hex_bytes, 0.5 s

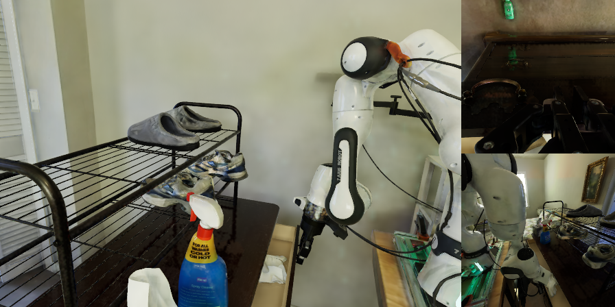R 263 597 816, -19 98 -1, -29 -6 -96, 18. Camera 529, 1 27 96, 100 -4 0

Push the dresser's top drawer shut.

5747E899375B581836CBB
